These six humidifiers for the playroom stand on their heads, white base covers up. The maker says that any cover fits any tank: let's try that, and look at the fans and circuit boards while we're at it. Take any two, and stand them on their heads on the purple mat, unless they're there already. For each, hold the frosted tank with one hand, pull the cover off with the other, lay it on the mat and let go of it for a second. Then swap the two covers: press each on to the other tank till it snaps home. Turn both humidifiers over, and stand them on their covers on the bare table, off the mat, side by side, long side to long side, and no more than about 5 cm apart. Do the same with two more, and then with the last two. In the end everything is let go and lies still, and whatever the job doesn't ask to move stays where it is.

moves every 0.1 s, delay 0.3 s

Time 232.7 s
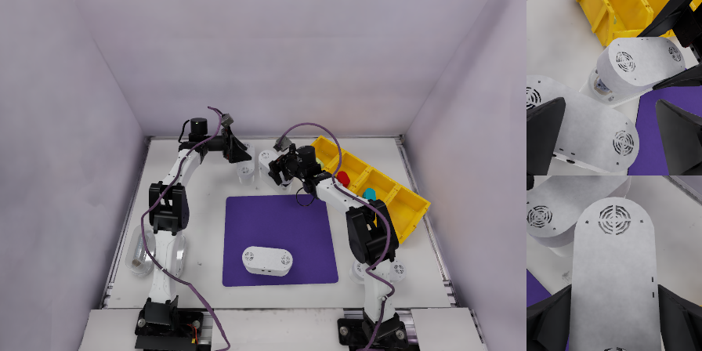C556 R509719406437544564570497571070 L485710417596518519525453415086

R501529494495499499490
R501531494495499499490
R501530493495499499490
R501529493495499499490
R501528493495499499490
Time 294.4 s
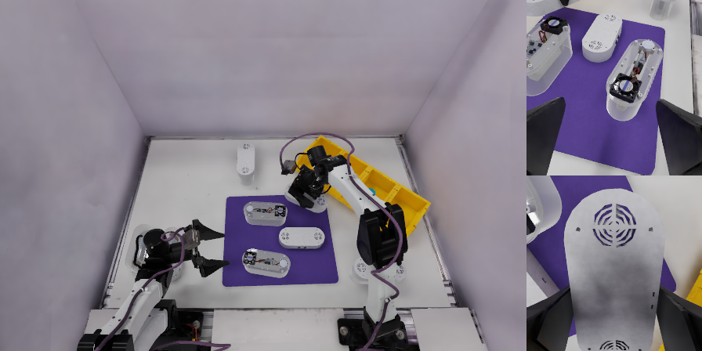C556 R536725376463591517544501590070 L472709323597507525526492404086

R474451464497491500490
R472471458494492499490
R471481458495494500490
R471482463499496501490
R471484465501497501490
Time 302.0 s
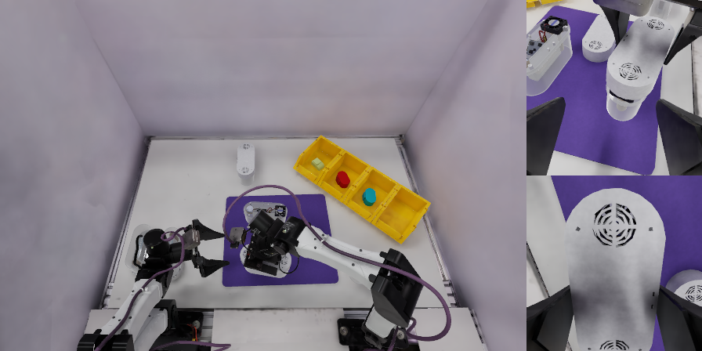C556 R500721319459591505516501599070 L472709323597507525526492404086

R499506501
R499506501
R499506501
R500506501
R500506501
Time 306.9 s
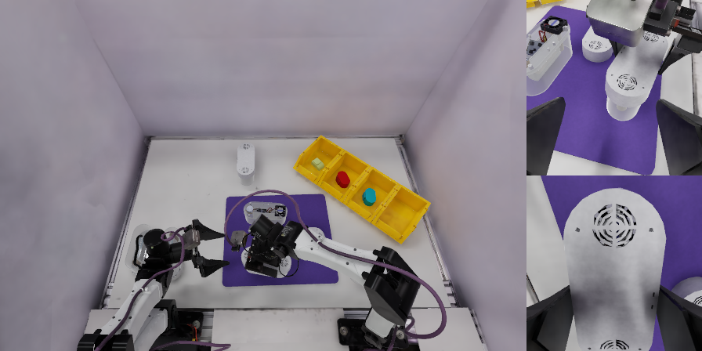C556 R500728319460591505515501599070 L472709323597507525526492404086

hold
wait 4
R501491500
R501482500
R501468501
R499454503
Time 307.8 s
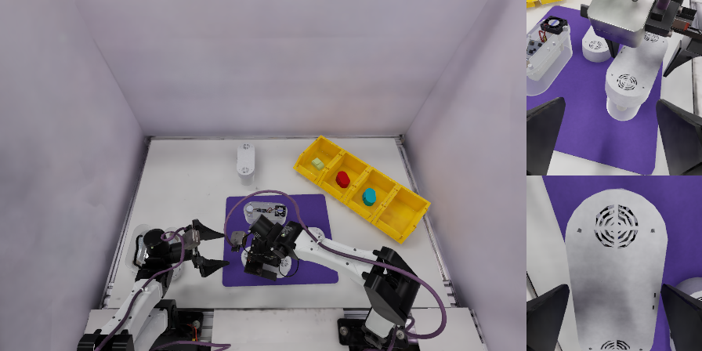C556 R500728319460591505515501599086 L472709323597507525526492404086

R499450502
R513458509501498502500
R528468516500497502500
R536474520500496502500
R540477527501496504500 L501501508
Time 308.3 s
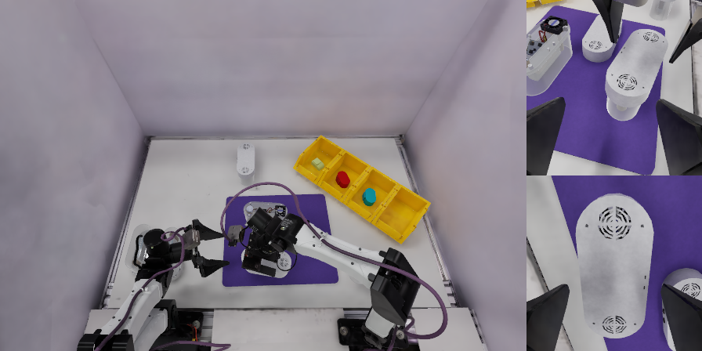C556 R499717320460592505515501599086 L472709323597507525526492404086

R538480527502494505500 L502502517499499499500
R536483526503493506500 L503502525499499498500
R525485518503493506500 L503496522
R525491517502493506500 L503489531505498497500
R527496517502492505500 L504483539508497497500
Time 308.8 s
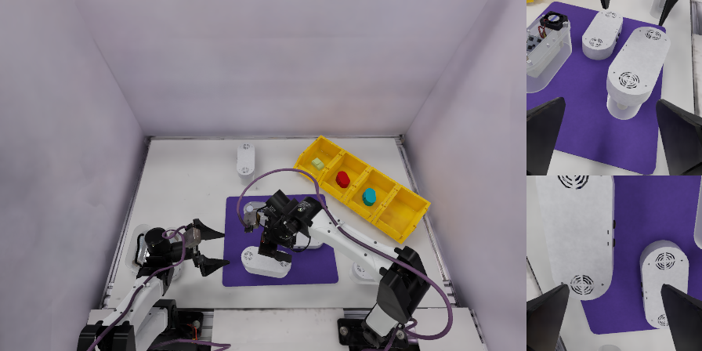C556 R513713330460592502513503599086 L472712326596508525526485405086

R533501521502493506500 L505486549507497496500
R528501516501495504500 L505487538506497497500
R523513511500494504500 L506485539508497496500
R517520507500493504500 L507483540509497496500
R517528507499493504500 L507487545506497496500
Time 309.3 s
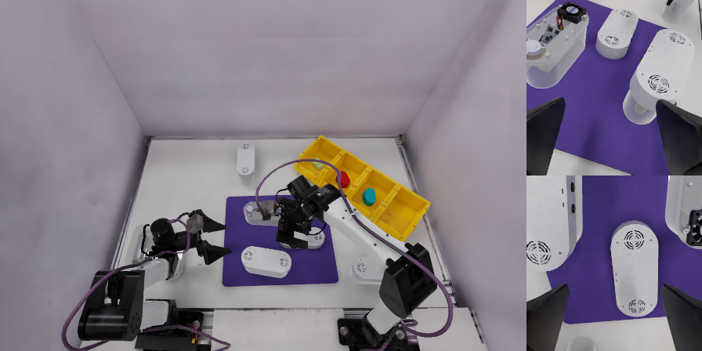C556 R522713338457590502508501600086 L472715335596507528528479407086

R516525511500495504500 L507488540505497496500
R509523511501496504500 L506486533506498497500
R504520507502496504500 L506487528506498497500
R501518504501496504500 L506489525505498497500
R501516504501497504500 L506490522504498498500
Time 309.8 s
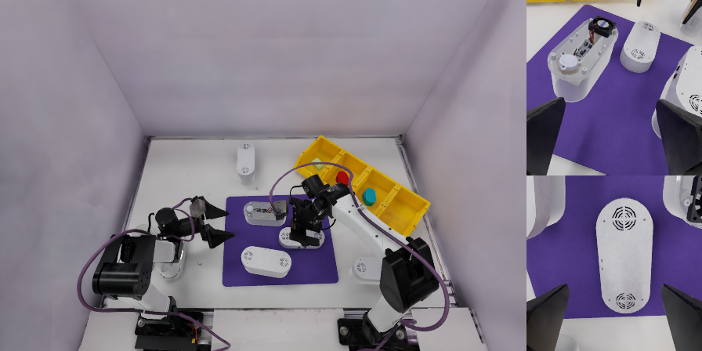C556 R530721342455590499503503600086 L473715348595503531531478407086

R501513504501499504500 L506490519504499498500
R502512503500499504500 L505489517504499498500
R502511502500499504500 L505491517504499498500
R502511503500499503500 L505492516503499498500
R502512502499500503500 L505491516503499498500
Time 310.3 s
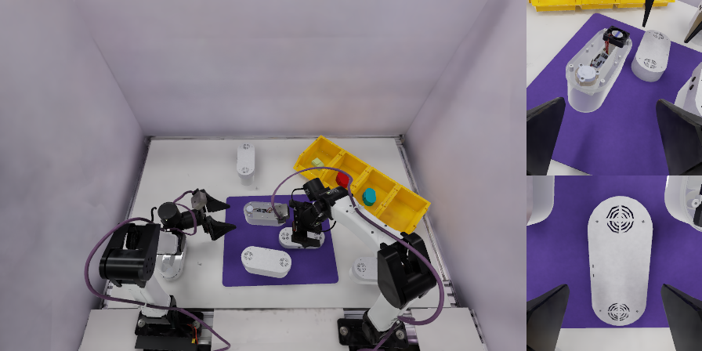C556 R531727343454589498499501600086 L473715355595501532531478408086

R502509501 L505490513504499499500
R502506501 L504490510504499499500
R502503500 L504491508504499499500
R502502500 L504491508504499499500
R502502499 L504491508504499499500
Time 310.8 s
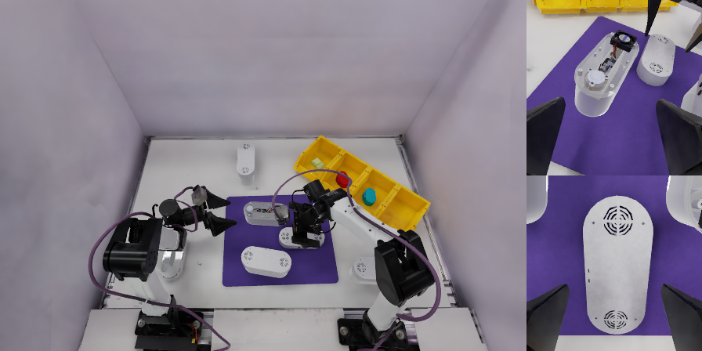C556 R531730343453588498498501600086 L473715358595500532531477408086

R502502499 L504492508504499499500
R502502499 L504493507504499500500
L502495504
L501497502
hold
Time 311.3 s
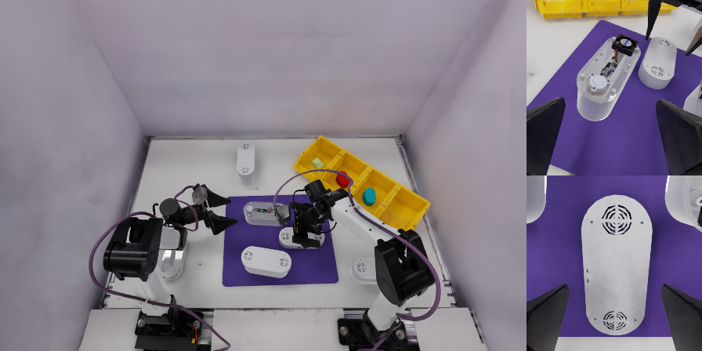C556 R531731344452588498498501600086 L474714359595499533532478408086

hold
hold
hold
R502508501
R502515502501502500500
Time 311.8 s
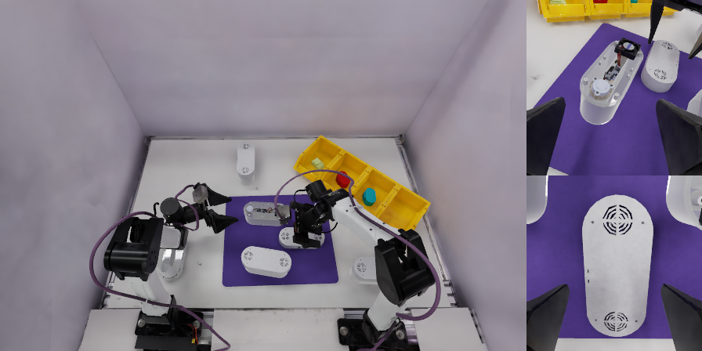C556 R531731343451587497498502600086 L474713360594499534533479408086

R502521502
R501520503
R499515505
R499511506
R499510506
R499509505
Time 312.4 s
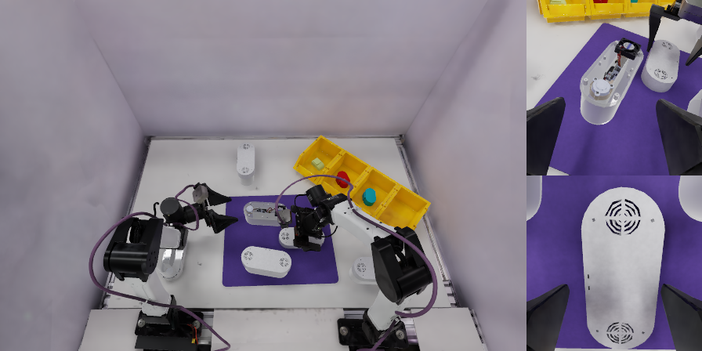C556 R532737342451587497498503600086 L474713360594499533533480408086

R500509504
R500508503
R500507502
R500506502
R500504502500501499495
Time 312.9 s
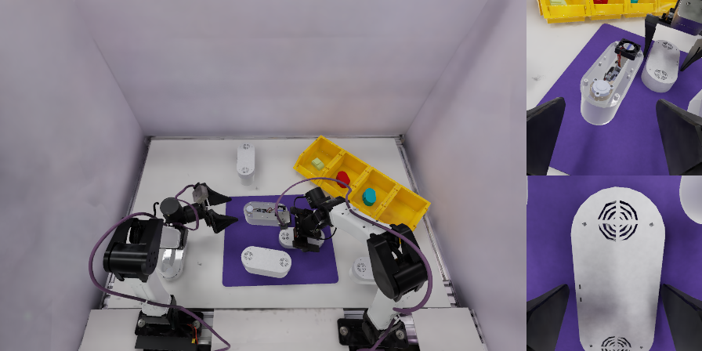C556 R532741343451587498498501600086 L474713360594499533533480408086

R500502502500501499495
R501501502
hold
hold
hold
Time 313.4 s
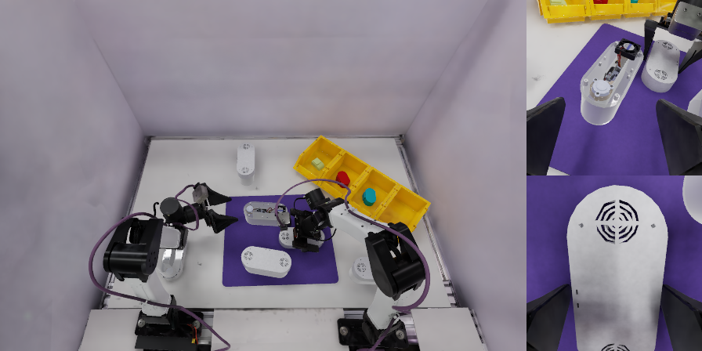C556 R532743343451587498498501600082 L474713360594499533533480408086

R500500502500501499460
R500500502500501499460
R501500501500501499460
R501500500499501499460
R501500500499501499460
R501499500499501499460
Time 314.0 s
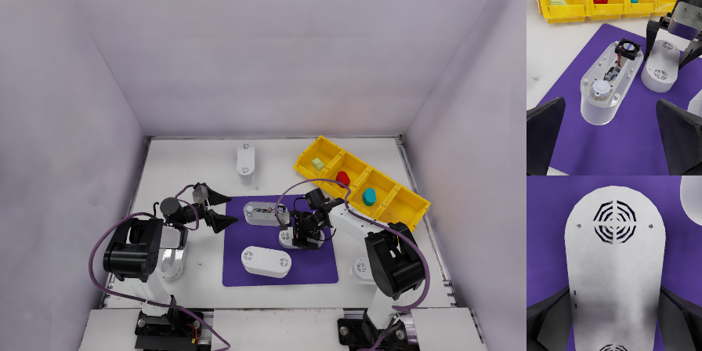C556 R531743344451587499498500600070 L474713360594499533533480408086

hold
hold
hold
hold
hold
hold
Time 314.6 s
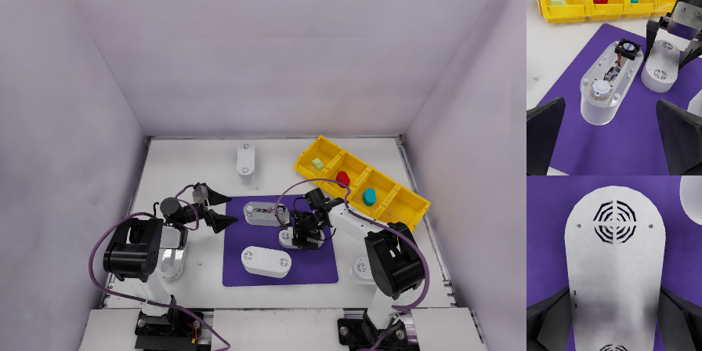C556 R531743344451587499499501600070 L474713360594499533533480408086

R500485501
R500471501
R500449501
R498430501502500502490
R498416499503500503490
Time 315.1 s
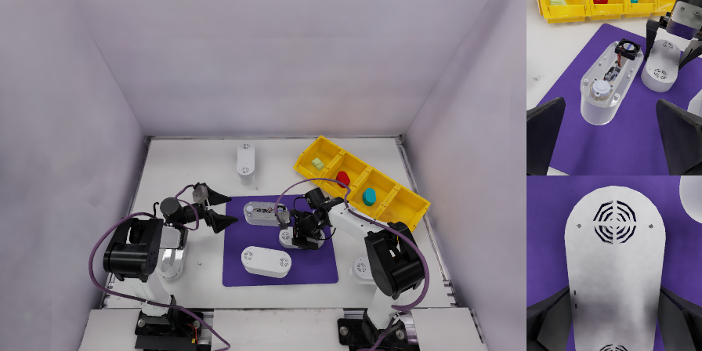C556 R532742344452588498500503600070 L474713360594499533533480408086

R499410496503501503490
R498413492
R498418489
R485446492498500500490
R472473495
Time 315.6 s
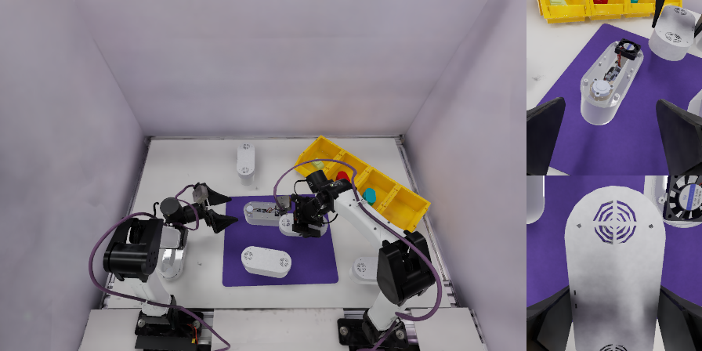C556 R531719347452588501502500600070 L474713360594499533533480408086

R465500498496500499490
R461514506495500499490
R462512517
R461505526502502503490
R469499520503501503490
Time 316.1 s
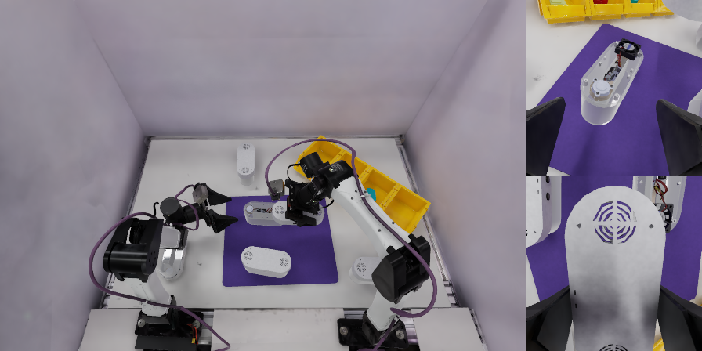C556 R524703348453588501503501600070 L474713360594499533533480408086

R468499520504500504490
R466499522504500504490
R464499525504499504490
R467501521503499503490
R475505512502499503490
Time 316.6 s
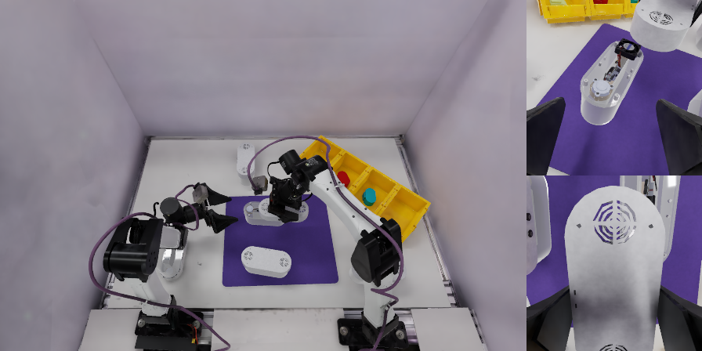C556 R512709357455589500507503600070 L474713360594499533533480408086

R483505505502499502490
R486503503502498503490
R486503505503498503490
R485504506503498504490
R485503507504498504490
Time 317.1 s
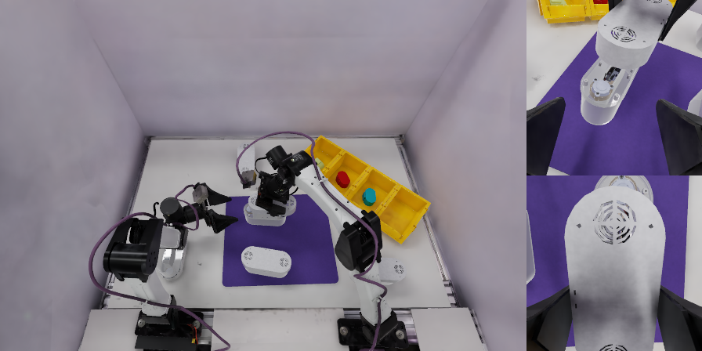C556 R505713362455589500508504600070 L474713360594499533533480408086

R484501507505498505490
R484500507505497505490
R485501506504497504490
R487502503503497503490
R488500502503497503490
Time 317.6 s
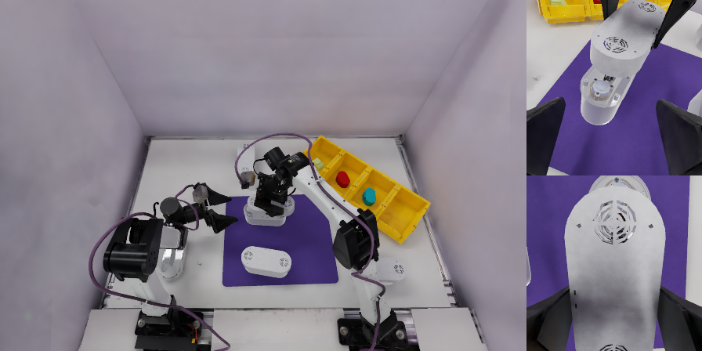C556 R504716363455589501509504600070 L475713360594499533533480408086

R488495503504497504490
R488492503504497505490
R488492503504497505490
R488492503504497505490
R489493502504497504490
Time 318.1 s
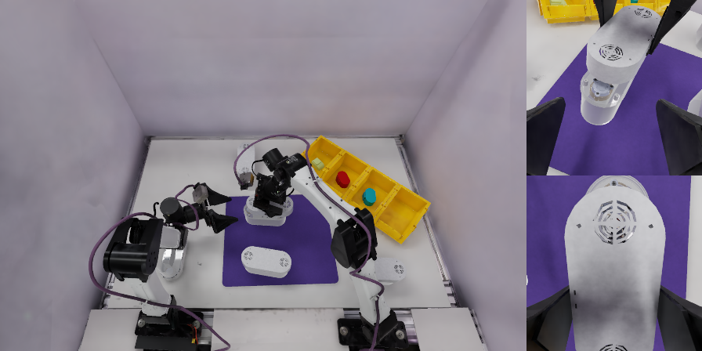C556 R503719364456590500509504600070 L475713360594499533533480408086

R491493501503498504490
R494494500502498503490
R498495499
R500496499
R501496498
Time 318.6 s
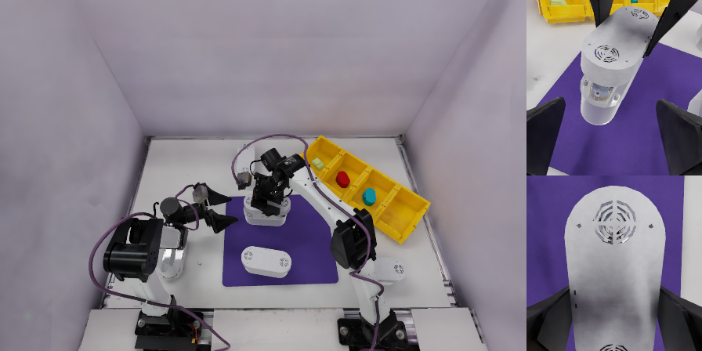C556 R501718365454589502507501600070 L475713360594499533533480408086

R502497498
R502497499
R503497499
R503497499
R502497498
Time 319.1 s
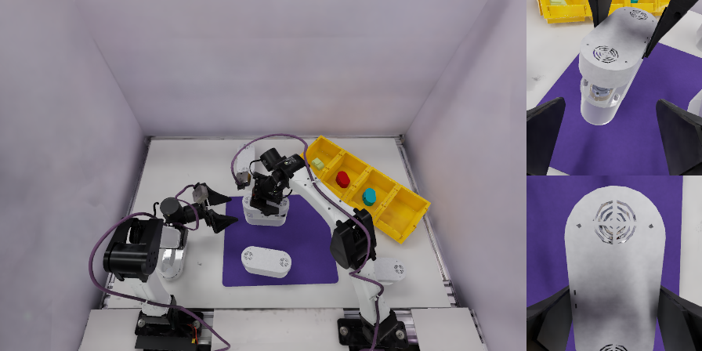C556 R500718365452588502506501600070 L475713360594499533533480408086

R502497498
R501498498
hold
hold
R501502499
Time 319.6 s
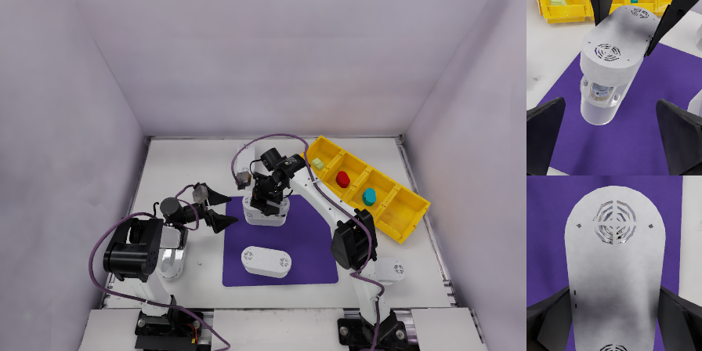C556 R500717365452588502506501600070 L475713360594499533533480408086

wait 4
R500503500
R500505500
R500506499
R500506500
R498505502
R497502504
R497500504
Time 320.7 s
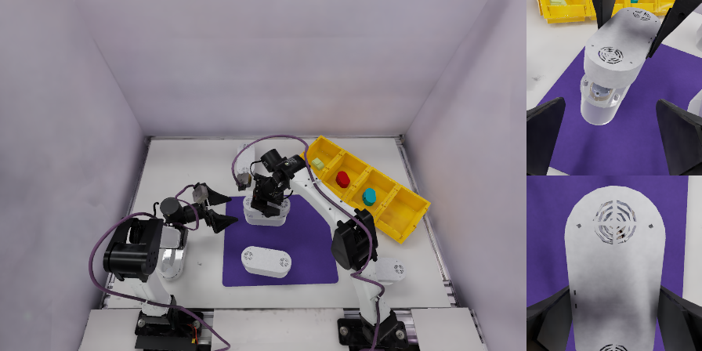C556 R501719363453588500506503600070 L475713360594499533533480408086

R497498504
R497496505
R497495505
R497495505
R497496505
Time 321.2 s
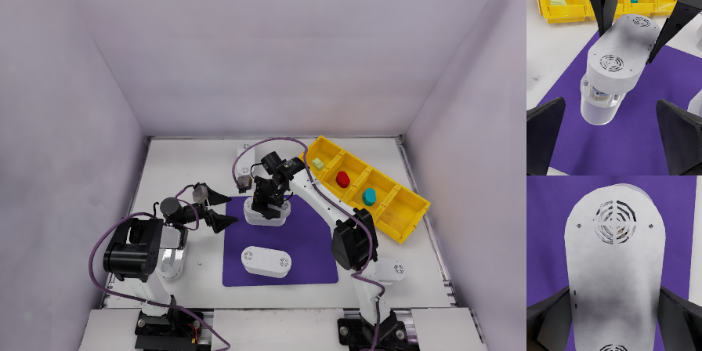C556 R501721363454589500506503600070 L475713360594499533533480408087

R497496504
R498496503
R499497502
R499498501
hold
hold
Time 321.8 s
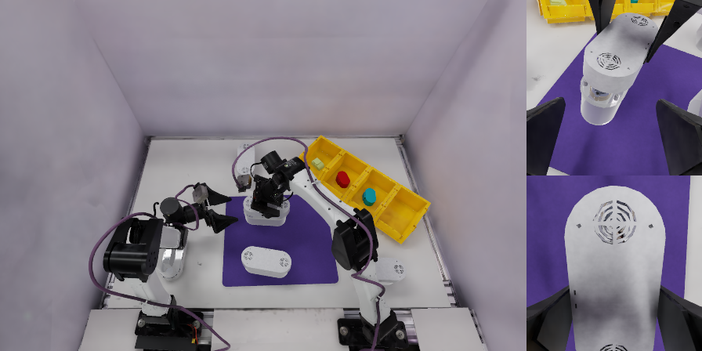C556 R500720364452588501506502600070 L475713360594499533533480408087

hold
R500502501
R499504501500499500490
R499506501
R499508501
R500510500
R501512499
R501513498
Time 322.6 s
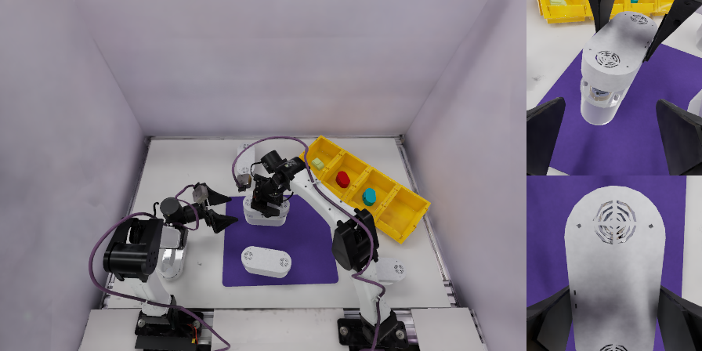C556 R500719364452588502506501600070 L475713360594499533533480408087

R501512498
R501512499
R501512498
R501511499
R501510499
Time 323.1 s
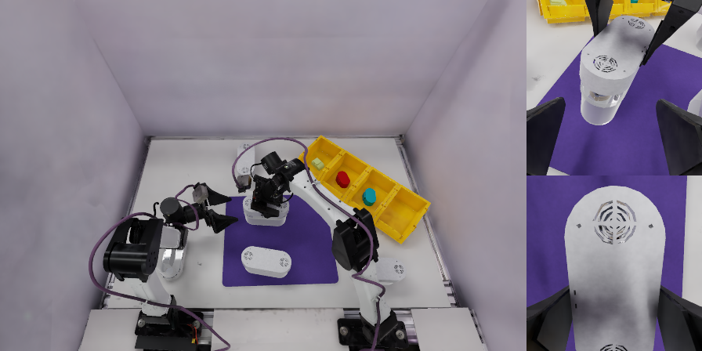C556 R500722365452588502506500600070 L475713360594499533533480408087

R500510499
R500511498
R500510498
R500511498
R500510498
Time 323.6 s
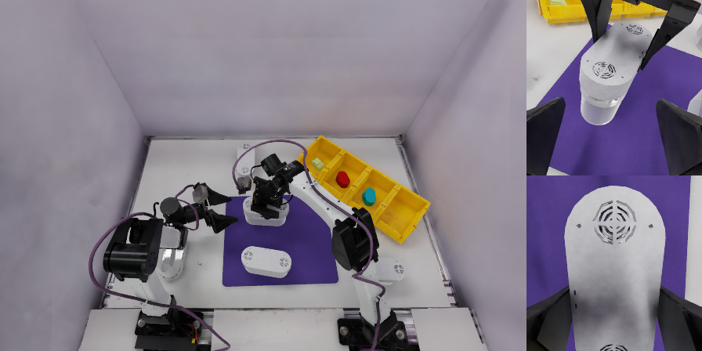C556 R500724365452588503506500600070 L475713360594499533533480408087

R500511498
R500511497
R501512497
R501512497
R500512497
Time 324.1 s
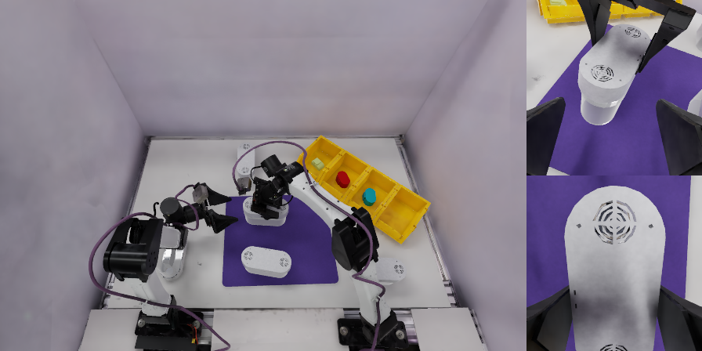C556 R500725365451587503506500600070 L475713360594499533533480408087

R501512498
R502513498
R502513498
R502513498
R502513498
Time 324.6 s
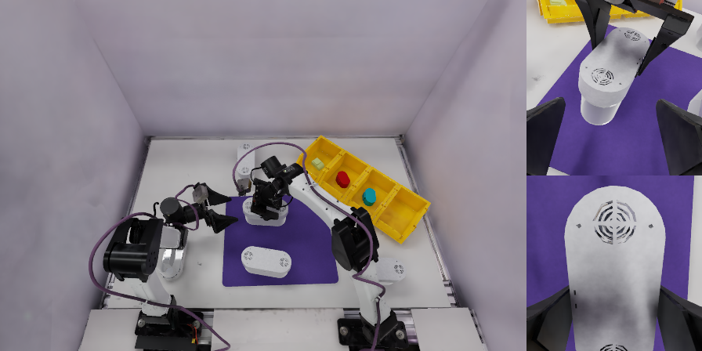C556 R499726365451587503506500600070 L475713360594499533533480408087

R502513498
R500500500500500500490
hold
hold
hold
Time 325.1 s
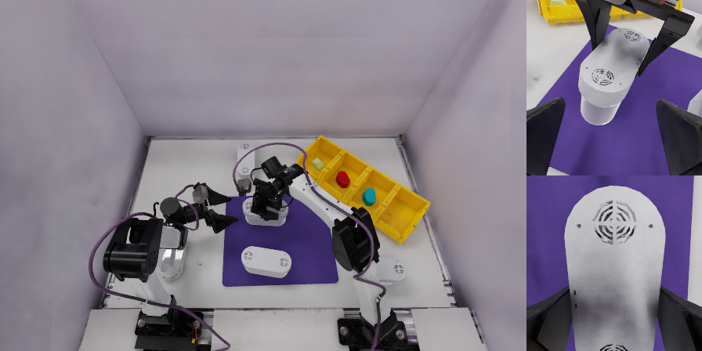C556 R499727364450587503506500600070 L475713360594499533533480408087

R500503500
R500505500
R502511497498500498490
R505517494496500496490
R506523492494500494490
R508528490493500493490
R508528490493500493490
R510532488492500492490
R511536486491500491490
R512539485491500490490
R512538485490500490490
R513540484490500490490
R514539483489500489490
R514542482488500489490
R515544481488500488490
R516545480487500488490
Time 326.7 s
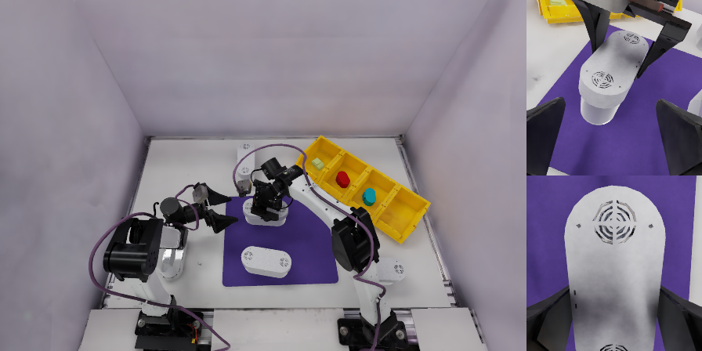C556 R499728364451587503505499600070 L475713360594499533533480408087

R516545480487500488490
R516545480487500488490
R516545480487500488490
R516545480487500488490
R516545480487500488490
R516545481488500488490
R515545480488500488490
R516545481487500488490
R512533486491500491490
R507521491494500495490
R503510496497500498490
R499498500500500501490
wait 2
R500491500
R499482500
R499471500497502504490 L500491501494498495500
R499460501494504507490 L499482502488496490500
R496458504490507513490 L498475504483494486508
R495462505485510518490 L496471507481492484508
R497470506481512520490 L493469510479490482506
R496476507478513521490 L491467513479490482500
R492478507478512522490 L489465516479489481500
R488477507477511523490 L487465519480489481500
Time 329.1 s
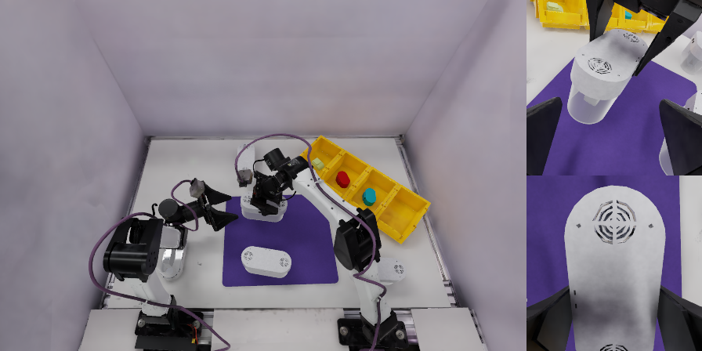C556 R498717366443582501510506599070 L475708360593494537532463413093

R487474508478511524490 L484466524480488481500
R485470511479511525490 L483467526480488481500
R486469512480511526490 L482469527480488481500
R486467514481511526490 L481471527480488481500
R486467515481511527490 L481474528479488481500
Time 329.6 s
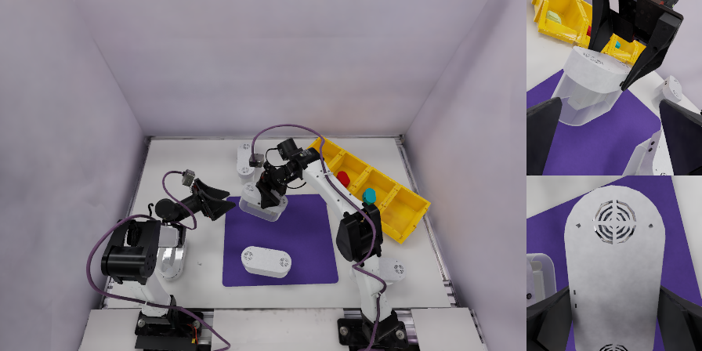C556 R498712369428569494522531592070 L473699364587487548530436429093

R487471514480511527490 L480476529478489481500
R489471513479510526490 L483476530478489481500
R490464514481510527490 L485476531478488481500
R489453516484510528490 L496480528479489482500
R491448516486510529490 L507483526481489483500
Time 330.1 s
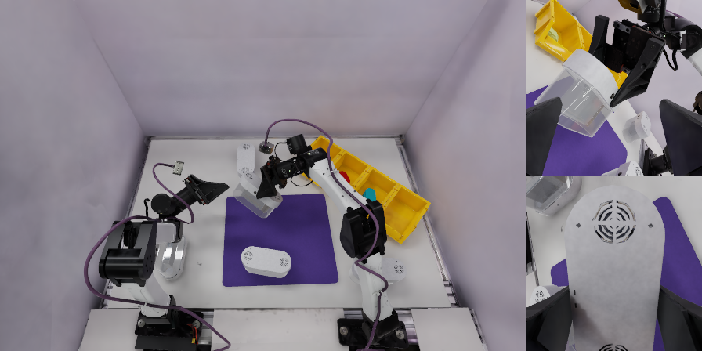C556 R494709374412548496528559575070 L467690373577483562520415451093

R492441515488509529490 L507488519486492488500
R493434516490509529490 L505492513491494492500
R494430516492509529490 L496492510496495496500
R496430516492509528490 L494491508499495497500
R499438511497506522490 L494489506501496498500
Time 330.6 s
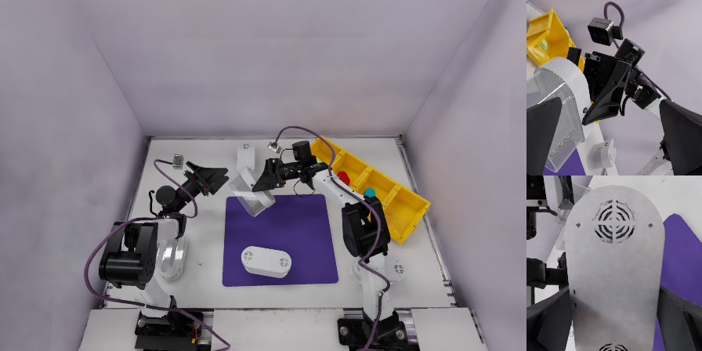C556 R491709379404529503526581553070 L469687380569485570509405470093

R500440511498506521490 L496492504
R500444513501507520490 L497501503
R500448513500507519490 L499510502496500501500
R501454513503506516490 L500516502494501502500
R501455513505506515490 L501518500493501502500
